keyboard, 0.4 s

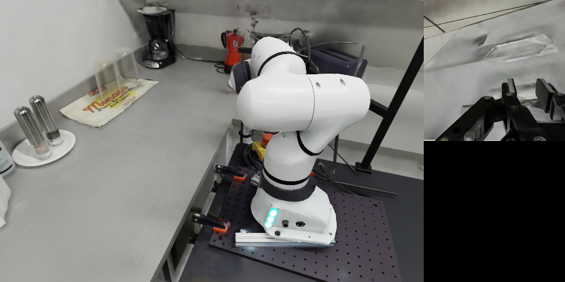R 360 946 924, 32 93 15, -77 16 62, 30. Camera 682, 0 62 79, 100 0 0

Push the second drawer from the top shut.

-
